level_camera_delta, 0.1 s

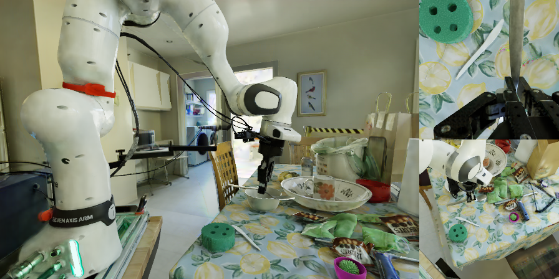R 162 217 633, -18 98 3, 46 6 88, 8. Camera 355, 0 8 100, 100 4 0

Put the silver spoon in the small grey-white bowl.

R505496547501480510493
